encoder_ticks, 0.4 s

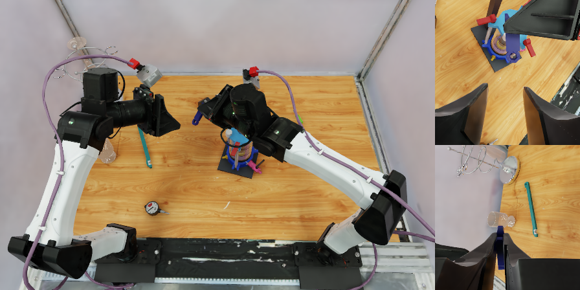R joints 50 87 82 -13 14 59, 319 63 332, 76 56 -32, 13 -61 -78, 8. L joints -12 68 84 -51 39 5, 267 144 348, 49 -75 -44, -70 -64 31, 36. Camera -163 7 962, 50 3 -86, 2 -100 -2
2622,3039,2985,1898,2203,2717,8,1917,2825,3009,1466,2492,2105,36

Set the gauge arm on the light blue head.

2618,3012,2963,1937,2217,2713,0,1851,2858,3028,1503,2456,2059,37
